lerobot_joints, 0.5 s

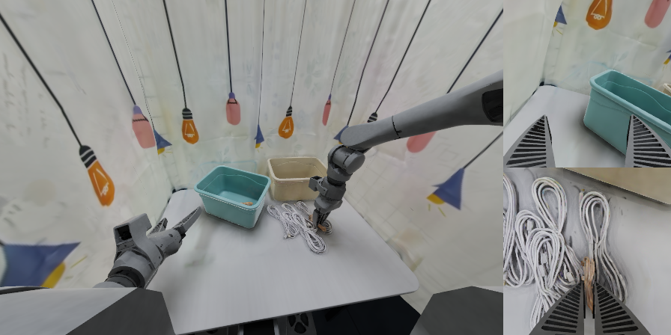R joints 50 -47 -149 -103 134 -48 -22, 288 -276 31, 1 -1 -100, 38 -93 1, 13. L joints 141 -17 -9 -167 -16 31 -10, 213 265 172, 93 2 -37, 14 -94 30, 119. Base. Camera -120 26 591, 84 -1 -55, 0 -100 1
{"right_j1.pos": 50.1, "right_j2.pos": -46.6, "right_j3.pos": -148.9, "right_j4.pos": -103.1, "right_j5.pos": 133.7, "right_j6.pos": -48.2, "right_j7.pos": -22.4, "right_grip.pos": 11, "left_j1.pos": 140.5, "left_j2.pos": -17.5, "left_j3.pos": -9.3, "left_j4.pos": -166.6, "left_j5.pos": -16.2, "left_j6.pos": 30.8, "left_j7.pos": -10.4, "left_grip.pos": 99, "forward.pos": 0.0, "left.pos": 0.0, "turn_left.pos": 0.0}

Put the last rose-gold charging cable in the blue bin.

{"right_j1.pos": 57.9, "right_j2.pos": -49.5, "right_j3.pos": -146.1, "right_j4.pos": -104.6, "right_j5.pos": 136.8, "right_j6.pos": -58.0, "right_j7.pos": -24.0, "right_grip.pos": 0, "left_j1.pos": 140.5, "left_j2.pos": -17.5, "left_j3.pos": -9.3, "left_j4.pos": -166.6, "left_j5.pos": -16.2, "left_j6.pos": 30.8, "left_j7.pos": -10.4, "left_grip.pos": 99, "forward.pos": -0.2, "left.pos": -0.2, "turn_left.pos": 0.0}
